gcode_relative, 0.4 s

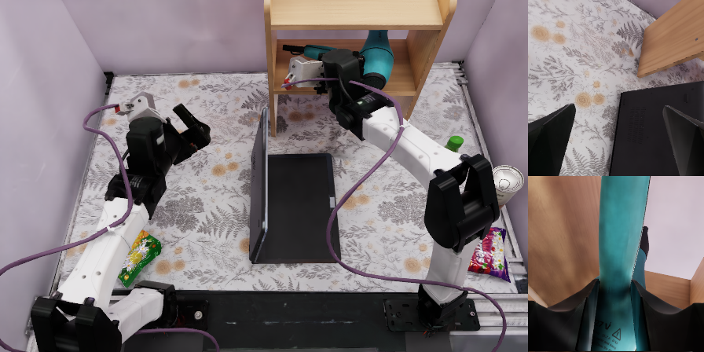R 524 -141 276, 95 -3 -32, 31 -9 94, 32. L 353 236 233, 91 -9 -41, 14 -85 51, 90. Camera -171 24 959, 49 5 -87, 1 -100 -5

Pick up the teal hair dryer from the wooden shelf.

T1 G91 G1 X-5.7 Y0.1 Z-14.0 A-5.8 B1.3 C7.9 S20.3
